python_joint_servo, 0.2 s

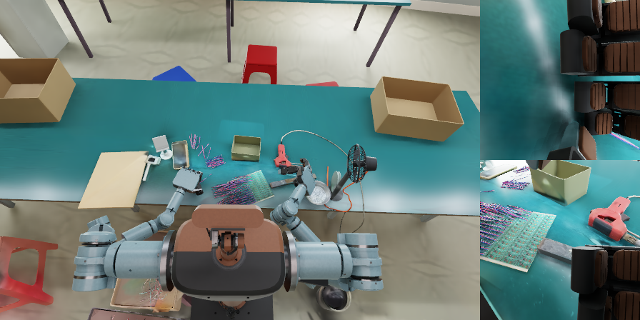R joints 107 -102 46 87 -61 -86 -66, 468 -273 122, 31 75 -58, -46 65 61, 144, tips -79 -43 124, -125 -203 92, -100 -217 86, -14 -82 62, 5 -92 53. L joints -108 -67 -28 79 -98 36 -109, 457 188 2, -2 4 -100, 100 6 -1, 0, tips -72 87 95, -66 99 98, -38 89 78, -12 82 62, 8 92 54. Camera -156 -18 1219, 53 -1 -85, 0 -100 2
right.servo_j([1.873, -1.781, 0.811, 1.514, -1.068, -1.510, -1.146])
right.gripper.move(0.144)
right.move_thumb(-0.079, -0.043, 0.124)
right.move_index(-0.125, -0.203, 0.092)
right.move_middle(-0.100, -0.217, 0.086)
right.move_ring(-0.014, -0.082, 0.062)
right.move_little(0.005, -0.092, 0.053)
left.servo_j([-1.877, -1.165, -0.489, 1.379, -1.713, 0.623, -1.909])
left.gripper.move(0.000)
left.move_thumb(-0.072, 0.087, 0.095)
left.move_index(-0.066, 0.099, 0.098)
left.move_middle(-0.038, 0.089, 0.078)
left.move_ring(-0.012, 0.082, 0.062)
left.move_little(0.008, 0.092, 0.054)

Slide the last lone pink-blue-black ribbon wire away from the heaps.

right.servo_j([1.886, -1.783, 0.816, 1.513, -1.064, -1.513, -1.155])
right.gripper.move(0.145)
right.move_middle(-0.101, -0.217, 0.086)
right.move_ring(-0.014, -0.081, 0.062)
left.servo_j([-1.840, -1.150, -0.510, 1.411, -1.702, 0.630, -1.899])
left.move_middle(-0.038, 0.089, 0.079)
left.move_ring(-0.012, 0.083, 0.062)
